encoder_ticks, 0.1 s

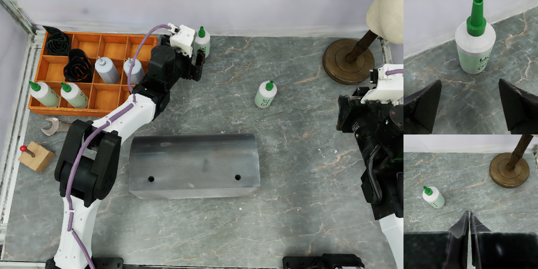R joints -1 65 54 -10 0 0, 378 -310 263, 93 -1 -36, -1 -100 1, 0. L joints -23 140 97 23 4 1, 609 34 62, 83 -44 -33, -46 -89 2, 77. Camera 116 2 866, 29 0 -96, -1 -100 0
2037,2782,2660,1932,2054,2045,0,1786,3641,3156,2312,2095,2058,77

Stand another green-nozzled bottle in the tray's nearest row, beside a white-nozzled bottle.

2037,2782,2660,1932,2054,2045,0,1788,3645,3170,2334,2120,2075,78
